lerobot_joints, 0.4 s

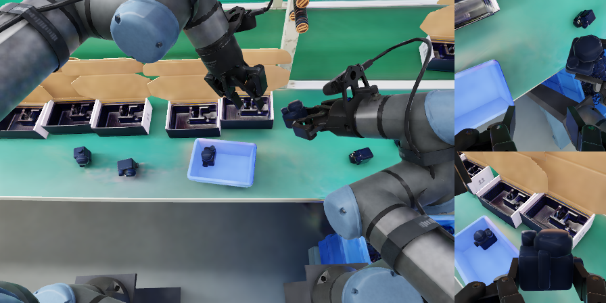R joints -70 -65 -147 -15 109 -9, 390 -215 237, 51 52 -69, 62 -77 -13, 51. L joints -109 -97 -92 -87 63 11, 401 -99 288, -24 -40 -89, -42 -78 46, 52. Camera 39 -61 772, 45 3 -89, -4 -100 -6
{"right_j1.pos": -69.9, "right_j2.pos": -64.7, "right_j3.pos": -147.1, "right_j4.pos": -14.5, "right_j5.pos": 108.8, "right_j6.pos": -9.3, "right_grip.pos": 58, "left_j1.pos": -108.5, "left_j2.pos": -96.7, "left_j3.pos": -92.4, "left_j4.pos": -87.3, "left_j5.pos": 63.3, "left_j6.pos": 10.6, "left_grip.pos": 60}

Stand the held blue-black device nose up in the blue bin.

{"right_j1.pos": -66.1, "right_j2.pos": -64.5, "right_j3.pos": -147.1, "right_j4.pos": -8.5, "right_j5.pos": 115.0, "right_j6.pos": -19.2, "right_grip.pos": 13, "left_j1.pos": -109.2, "left_j2.pos": -99.4, "left_j3.pos": -85.9, "left_j4.pos": -93.8, "left_j5.pos": 57.3, "left_j6.pos": 15.9, "left_grip.pos": 59}
